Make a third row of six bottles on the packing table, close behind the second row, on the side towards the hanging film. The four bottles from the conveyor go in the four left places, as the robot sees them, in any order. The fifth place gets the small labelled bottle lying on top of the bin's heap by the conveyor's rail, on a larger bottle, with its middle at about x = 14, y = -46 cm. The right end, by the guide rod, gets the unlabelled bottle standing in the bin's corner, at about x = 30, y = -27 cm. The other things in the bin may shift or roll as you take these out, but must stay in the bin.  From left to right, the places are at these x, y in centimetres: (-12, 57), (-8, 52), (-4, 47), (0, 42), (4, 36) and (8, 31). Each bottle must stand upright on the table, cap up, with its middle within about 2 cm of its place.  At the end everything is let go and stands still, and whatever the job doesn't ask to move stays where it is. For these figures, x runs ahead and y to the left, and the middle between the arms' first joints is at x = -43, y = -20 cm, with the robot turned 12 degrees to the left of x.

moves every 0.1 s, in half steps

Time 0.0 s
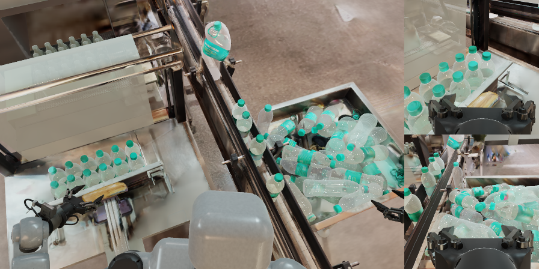C558 R652753348465559573591504540090e625733222 L399785366535558574590502456089e391756226

L504498504e496500502
L513490517504504500500e489500513
L530478534508510498500e474498528
L545468551510514497500e462498542
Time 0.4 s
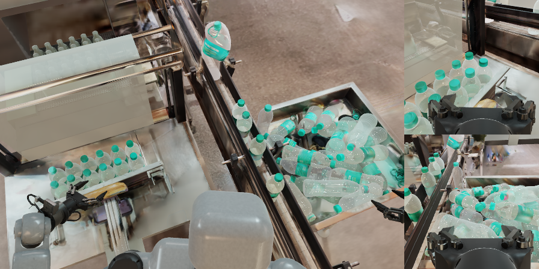C558 R652753348465559573591504540090e625733222 L404782371539555574588503452089e387756230

L558458563512516497500e453496557
L576448571514520495500e446494571
L593440577516522493500e443490586
L609432580516524493500e442484598
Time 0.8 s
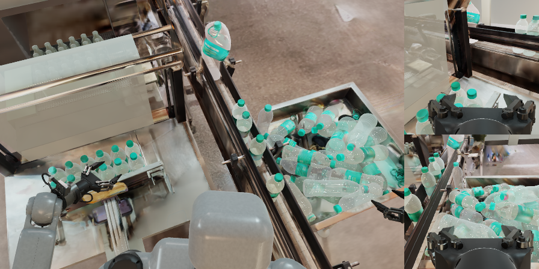C558 R652753348465559573591504540090e625733222 L418773384549547573581504442089e378754242

L625426575516526493500e443476612
L640422570515530491500e447468623
L654422559513530491500e456460635
L663422548509530491500e467452642
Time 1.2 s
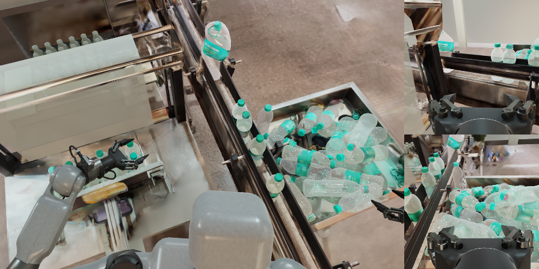C558 R652753348465559573591504540090e625733222 L451755399568535564567506426089e367746271

L674426533508530492500e479444648
L679432519506530494500e493434649
L683442503504528496500e509428648
L684452491500528496500e527420645
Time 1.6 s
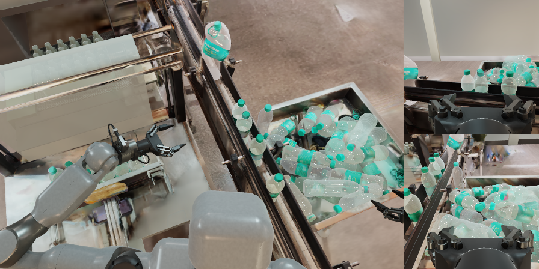C558 R652753348465559573591504540090e625733222 L488741402582529550550505414089e367733301

L679466477496526500500e543412640
L672480467494522502500e558412631
L666494454494520506500e571410618
L657508446492518508500e583410607
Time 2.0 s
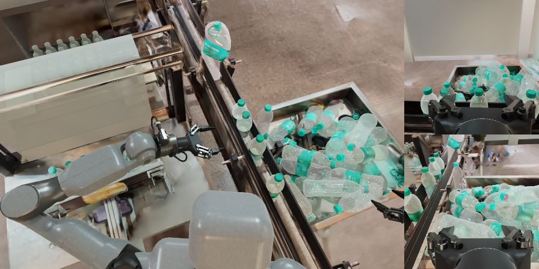C558 R652753348465559573591504540090e625733222 L524738394588533535536502407089e379715327

L645520441493516510500e592412595
L629534440493512514500e599418580
L613544439493508516500e602424566
L597550442495508516500e601430552
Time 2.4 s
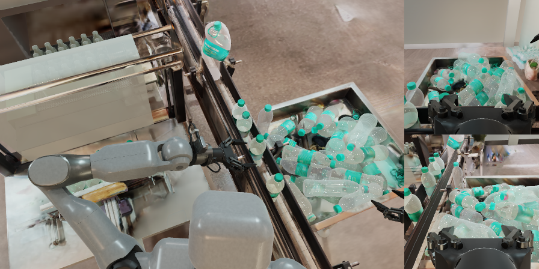C558 R652753348465559573591504540090e625733222 L550745381587543525528499404089e399699343

L581554445495506518500e599438540
L565556452495502518500e592446530
L553552457497502516500e583454521
L540548466499500514500e571462514
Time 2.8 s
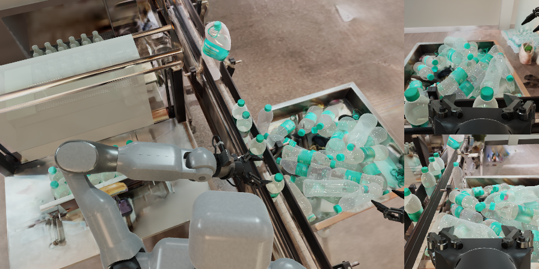C558 R652753348465559573591504540090e625733222 L563757371582554522526499404089e417689350

L528538474501500512500e557472509
L519528481500500508500e540480504
L509516491e524488501
L502506500e510494499
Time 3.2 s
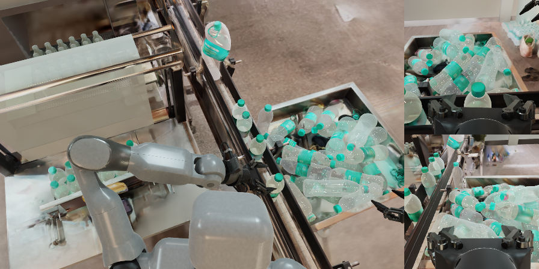C558 R652753348465559573591504540090e625733222 L566761368579557522526500404089e424685351

hold
hold
hold
hold
L508506502500500502471
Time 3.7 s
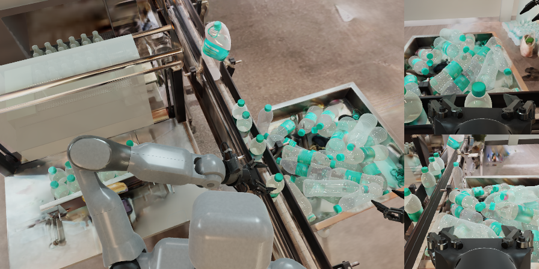C558 R652753348465559573591504540090e625733222 L567762368579557522526500404086e425685351

L514512505500500502471
L516514507500500500479
L514512507500500500495
L512512505
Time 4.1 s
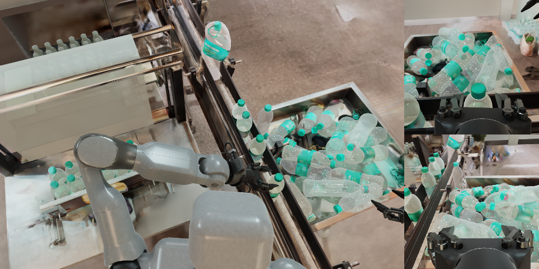C558 R652753348465559573591504540090e625733222 L570764369579558522526501403061e429685353

L512510505
L512510505e507520518
L510510505e505522518
L510506503
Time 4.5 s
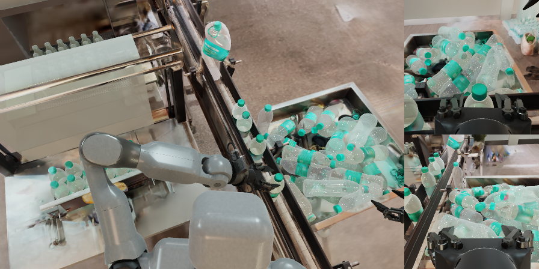C558 R652753348465559573591504540090e625733222 L572766370579558522526501404061e430688355

L510504503
L508504502
L508504502
L508506504e503520514
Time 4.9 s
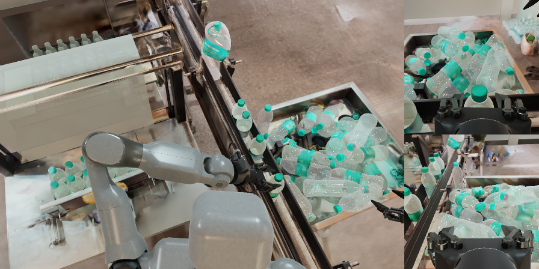C558 R652753348465559573591504540090e625733222 L573767370579558522526501403061e432688356

L508504504e499522514
L506504502498500498487
L506502504500500498487
L508504504500500500491
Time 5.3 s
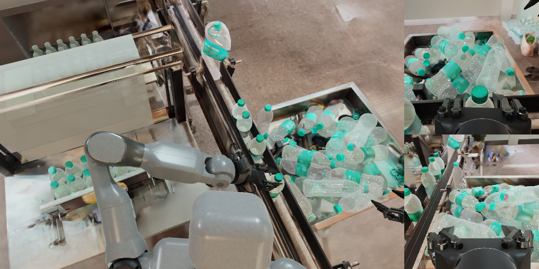C558 R652753348465559573591504540090e625733222 L574767370579558522526500403050e432691358

L508506504
L508506504e503520512
L506506504e501524514
L506502500
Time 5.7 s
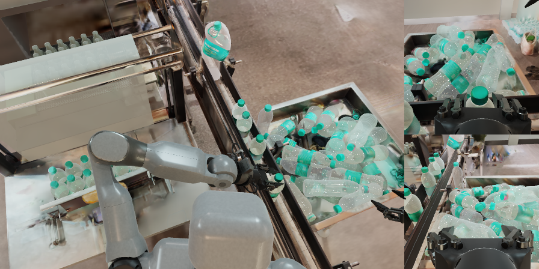C558 R652753348465559573591504540090e625733222 L576769371579558521526501403049e433694359

L502500502500498498460
L502500502500500498460
L500502498498500500463
L500502498498500500471
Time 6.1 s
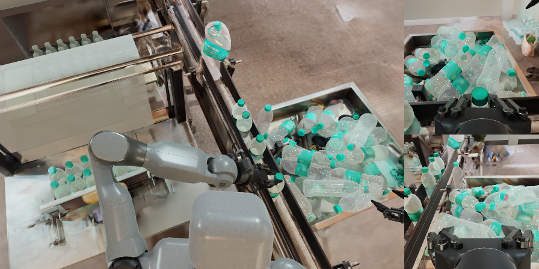C558 R652753348465559573591504540090e625733222 L576768371579558522527500404030e433694359

L500502498500500500471
L500502498500500500471
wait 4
L500482502500502500490e497486490
L502430504500506500490e492450466
L506364504502510496490e484412437
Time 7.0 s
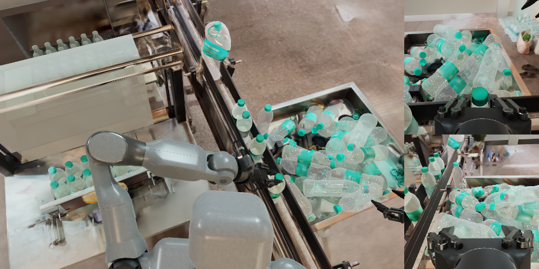C558 R652753348465559573591504540090e625733222 L575766369578560518524498403030e433691358

L510310499505512490490e479396413
L509308489507510488490e479408411
L509356487507508490490e486438435
L506428496506504494490e494472468
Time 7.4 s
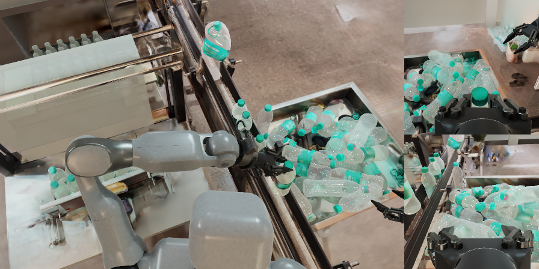C558 R652753348465559573591504540090e625733222 L577735366582555512516499401030e429674343

L502474504
L502486506
L502484504
L502484504
L502486504
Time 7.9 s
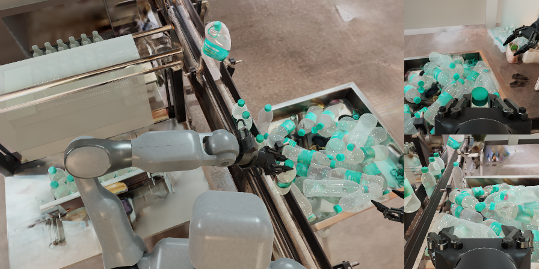C558 R652753348465559573591504540090e625733222 L577733366583555513516500401030e429673341

L502490502
L502494500
L502496500
hold
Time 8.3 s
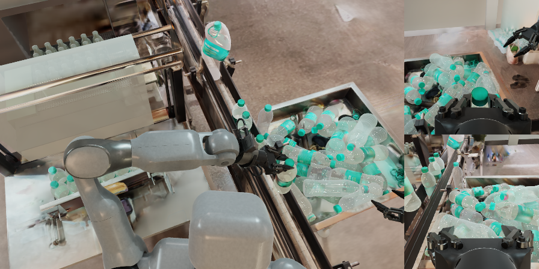C558 R652753348465559573591504540090e625733222 L577732367583554513516500401030e429673341

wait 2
L478500527500494502490e487496489
L417500591504480506490e452490465
L343498656506464508490e414490437
L296498675504458506490e395496422
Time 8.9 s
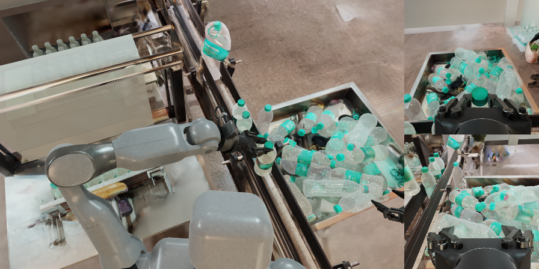C558 R652753348465559573591504540090e625733222 L556731387578556528531503405030e418671334

L302502638498462504490e405502426
L361506583496474502490e439504448
L442506530498490502490e477502477
L488508503
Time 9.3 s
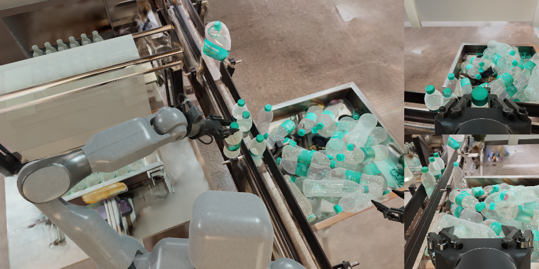C558 R652753348465559573591504540090e625733222 L533731402573557538545502411029e407672324

L500506498
L500506498
L500506498
L500506498
L500504500
hold
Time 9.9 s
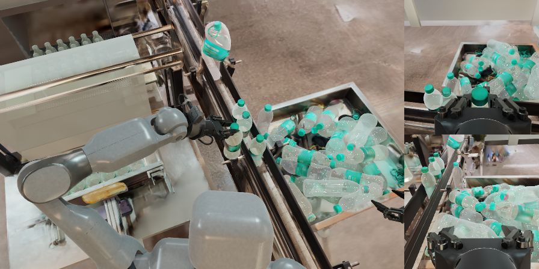C558 R652753348465559573591504540090e625733222 L533731402573557538545502411029e407672324

L492502508500498500490e498502498
L472504530500490498490e492502494
L442508562502480496490e483504489
L407510590502470494490e477506481
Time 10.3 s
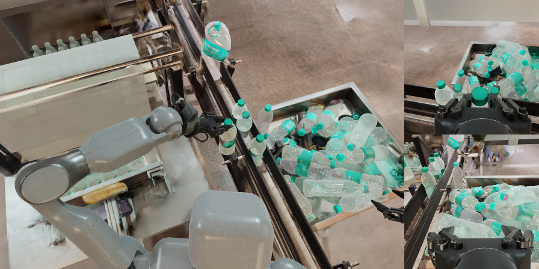C558 R652753348465559573591504540090e625733222 L526733410570556545553502415029e405673323

L376516610502464494490e473508478
L343522622504456492490e468510474
L307530626504448492490e464512468
L277542620502444492490e462516466
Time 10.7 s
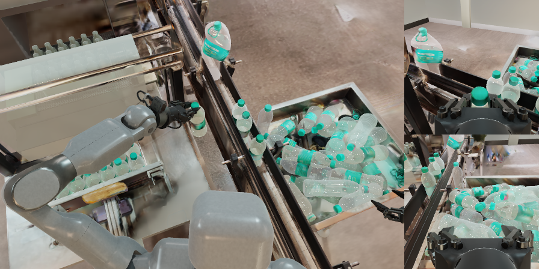C558 R652753348465559573591504540090e625733222 L492739434555551566577500436029e398675317

L250552605502442494490e460518466
L229564585500438494490e460522464
L213576558500436494490e460524464
L207588528498438496490e460526464
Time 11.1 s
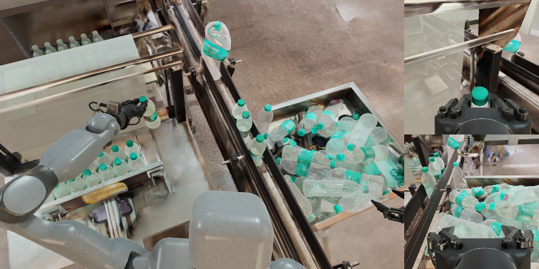C558 R652753348465559573591504540090e625733222 L437753449524550583597496474029e390680311

L209600498496438498490e462528466
L219604467496440498490e464530466
L238608440494444500490e468530468
L261610420492448502490e470530472
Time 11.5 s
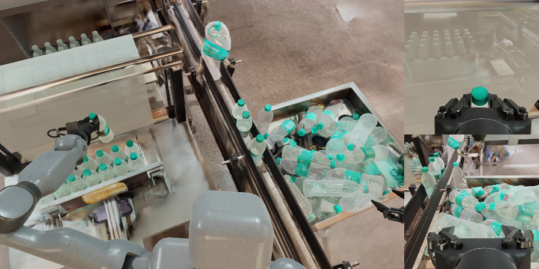C558 R652753348465559573591504540090e625733222 L381775441489553584599495516029e383686304

L290604409492452502490e474528476
L322594403492458502490e479526477
L354582405494464502490e483522481
L387564417494472502490e485518485
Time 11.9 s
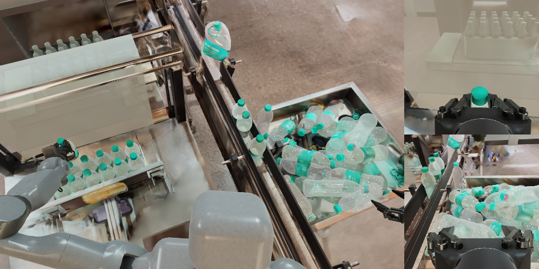C558 R652753348465559573591504540090e625733222 L347794422465557575590498543029e378691300

L420546437494480502490e491512489
L452522465498488502490e496506494
L479504487e498502498
L494496498
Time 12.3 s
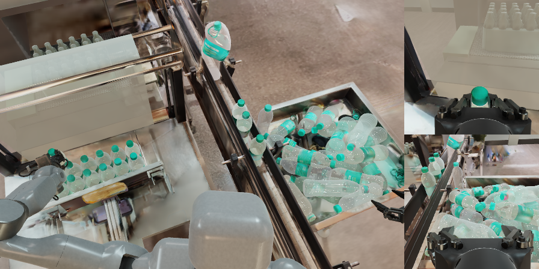C558 R652753348465559573591504540090e625733222 L339799415460558571587500549029e377693299

L498494502
L498496500
L498496500
L498496500
L498496500
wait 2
L497504490
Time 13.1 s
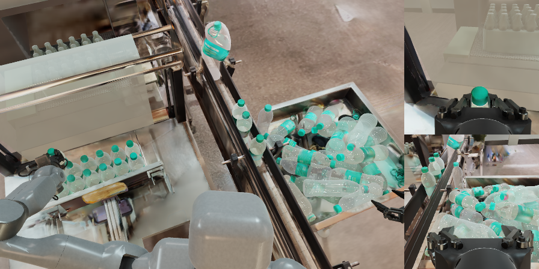C558 R652753348465559573591504540090e625733222 L338799415459557571587500550029e377693299

L493510480
L493516476
L495514480
L497516486
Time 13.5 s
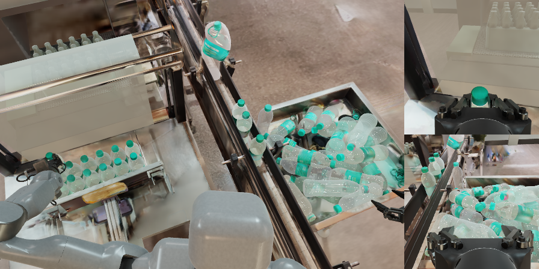C558 R652753348465559573591504540090e625733222 L337801411459557571587500550029e377692298

L499518490
L502514494500502500519
L502508498498502500519
L504508498498500500516
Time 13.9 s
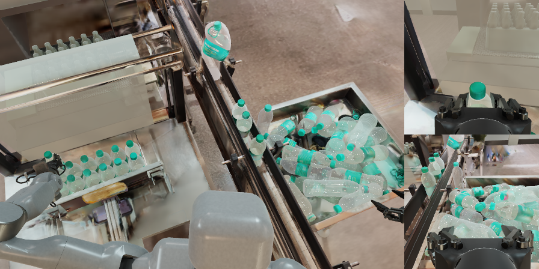C558 R652753348465559573591504540090e625733222 L336801411459556572587501549044e377693298

L504512496498500498505
L506516494
L506516492
L502512494
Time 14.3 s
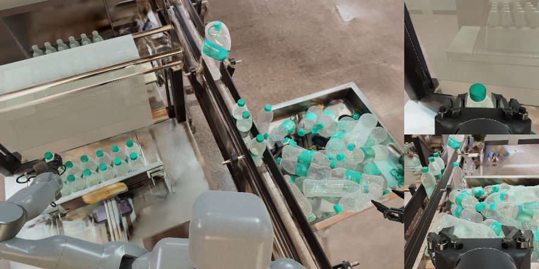C558 R652753348465559573591504540090e625733222 L336802411459556572587500549047e377693298

L505498490498500498513
L509486485500500500513
L509474485500500500510
L509474485
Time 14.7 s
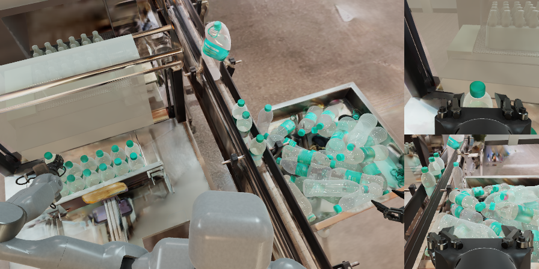C558 R652753348465559573591504540090e625733222 L338800408459557571587500549059e378690297

L509472487
L509474485
L511476483
L509474485
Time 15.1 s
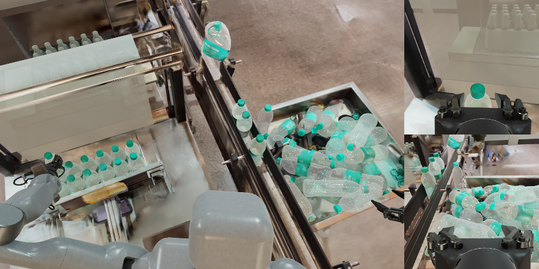C558 R652753348465559573591504540090e625733222 L339794405459558571587500549060e382685294

L508484492
L502492498
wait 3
L504494504e500498500
L515486517502504502500e504496504
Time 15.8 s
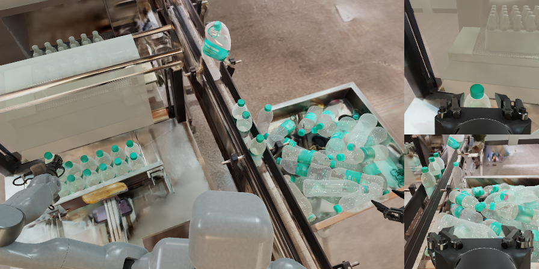C558 R652753348465559573591504540090e625733222 L341793405460557571587500549060e383683293

L532472538502510504500e509490511
L549460555502514504500e513486517
L570450570502518506500e517482523
L591444583504522506500e522480531
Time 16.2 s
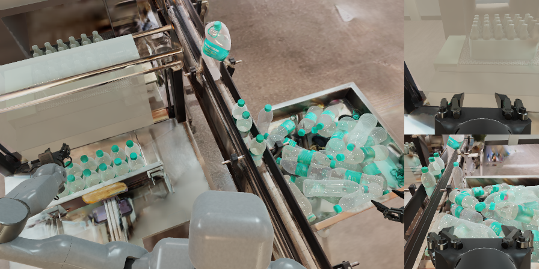C558 R652753348465559573591504540090e625733222 L352784417466555576592502540060e386680296

L616440591502526506500e526478536
L640440596502530506500e530476540
L664438598502534508500e535478546
L688446591500538508500e537478552
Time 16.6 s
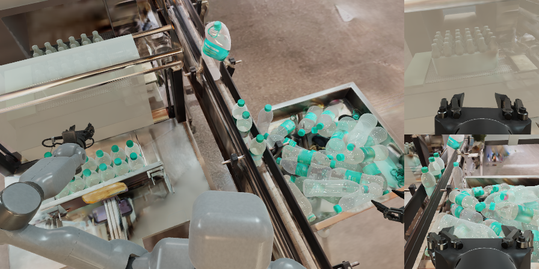C558 R652753348465559573591504540090e625733222 L381771436481552583598506519060e392675305

L711452581500542506500e539480556
L733460568498544506500e544484557
L750470551498546506500e544488561
L762478532498546504500e546492565
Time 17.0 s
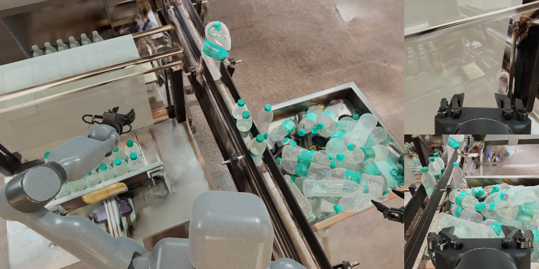C558 R652753348465559573591504540090e625733222 L429763449505552585599510488060e401672316

L769490508494548502500e548498565
L772496486494548500500e550502565
L768498464494548500500e550506565
L757504440494546500500e548510561
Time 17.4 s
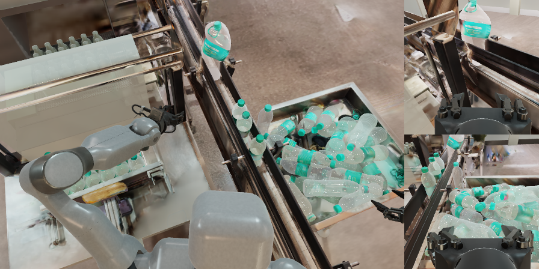C558 R652753348465559573591504540090e625733222 L483762445531556577589510456060e411673329

L744502423494546498500e548514559
L725502410492544496500e545516555
L702500402494540494500e541518550
L676496399494536494500e539518544
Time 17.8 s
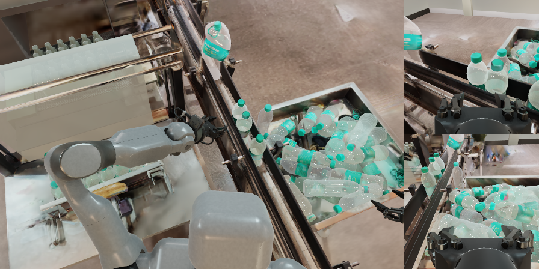C558 R652753348465559573591504540090e625733222 L522762429551558563575506434060e419675338

L650496401494532496500e534518538
L625492412496528494500e530518532
L596494426496522496500e524516527
L567496444496516498500e515512519
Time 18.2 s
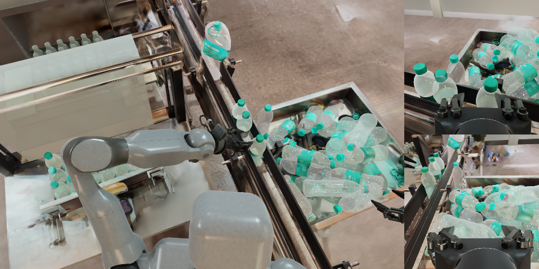C558 R652753348465559573591504540090e625733222 L548761411564559550560501420060e425678345

L540494466498508498500e509508511
L515498489e502504504
L504502498
hold
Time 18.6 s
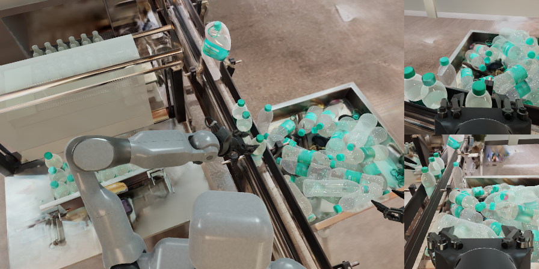C558 R652753348465559573591504540090e625733222 L553760407566559547558500418060e427679347

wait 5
L506504504
L515510509
L517512513
L515512513
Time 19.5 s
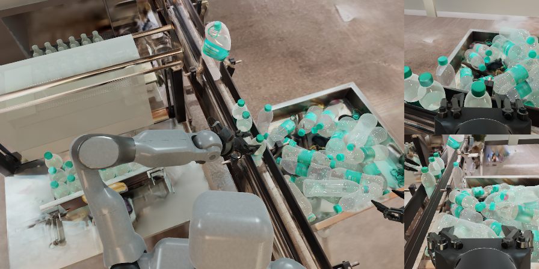C558 R652753348465559573591504540090e625733222 L555763408566559547558500418060e429680349

L511508511e503520518
L511508509e501522518
L511508509
L509506509
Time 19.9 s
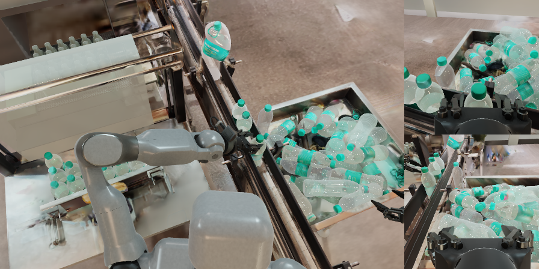C558 R652753348465559573591504540090e625733222 L557764410566559547558500418060e430683352

L508506508
L508504508
L506506506e497520514
L506504506e493522514
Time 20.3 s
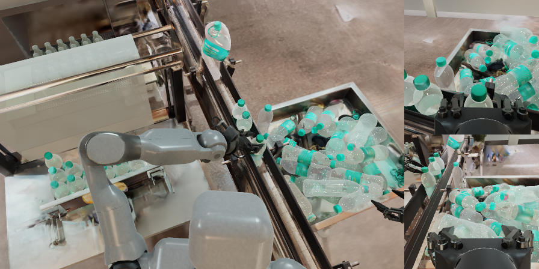C558 R652753348465559573591504540090e625733222 L559766411566559547558500418060e431685353

L506504506
L506502506
L504502506
L504502506500500500488
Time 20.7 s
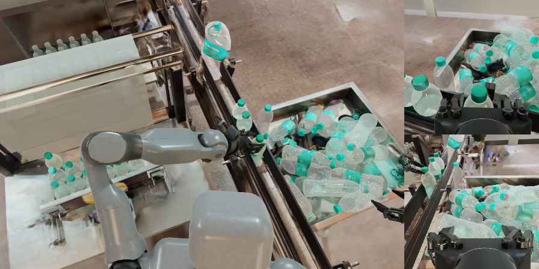C558 R652753348465559573591504540090e625733222 L560766412566559547558500418058e432687355

L504504506500500500488e495518510
L506504504500502500491e495522512
L504504506
L504502506
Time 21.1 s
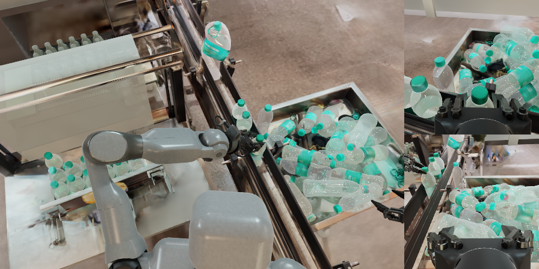C558 R652753348465559573591504540090e625733222 L561767413566559546557500418049e431690357

L506504506
L506502502
L502500502502500500460e494512506
L500500500502500500460e492512506
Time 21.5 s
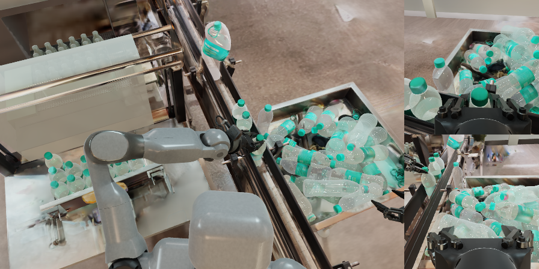C558 R652753348465559573591504540090e625733222 L562768414566558547557501418033e432691358

L498502500500500498463
L498502498498500500472
L498502498498500500472
L500500500500500500472
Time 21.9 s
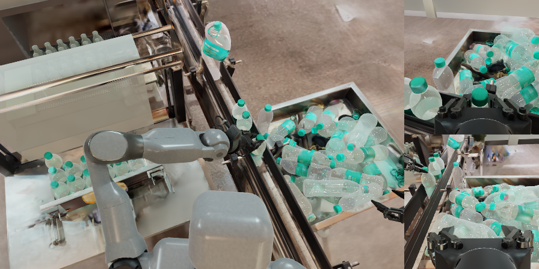C558 R652753348465559573591504540090e625733222 L562768414566558547557500418029e431692358

L500500500
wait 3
L500476502500496500490e498492494
L500414504500488498490e493472480
L504334494504482494490e485446459
